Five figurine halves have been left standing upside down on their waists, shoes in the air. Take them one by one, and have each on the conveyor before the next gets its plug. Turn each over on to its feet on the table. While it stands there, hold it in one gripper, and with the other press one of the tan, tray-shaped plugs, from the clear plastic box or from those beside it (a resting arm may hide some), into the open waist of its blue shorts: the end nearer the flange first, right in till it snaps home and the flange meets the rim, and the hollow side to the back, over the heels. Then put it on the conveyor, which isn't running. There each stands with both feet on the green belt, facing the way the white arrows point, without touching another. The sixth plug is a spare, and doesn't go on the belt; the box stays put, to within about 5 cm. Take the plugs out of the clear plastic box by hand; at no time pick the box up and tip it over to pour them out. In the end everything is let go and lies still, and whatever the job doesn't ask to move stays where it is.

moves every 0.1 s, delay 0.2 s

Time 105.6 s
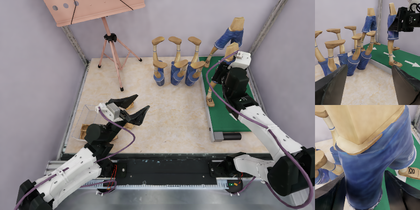C560 R574643382523515596596512475058 L478634334564460566571498430069

R539435553531530513490
R534439552531527512490
R526443548531522512490
R519446545531517511490
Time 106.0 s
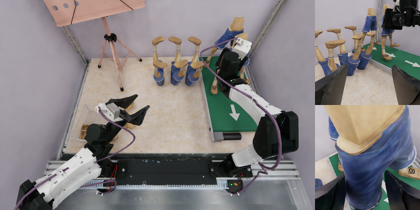C560 R587646401551513585585510448058 L478634334564460566571498430069

R512447536530512510490
R507446530529508510490
R502450521527505509490
R498454517525502509490
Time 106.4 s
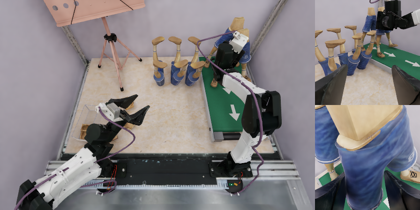C560 R593650414564511576576510435058 L478634334564461566571498430069

R495453513524500509490
R494452510523499509490
R493452509523499509490
R493452508523499509490
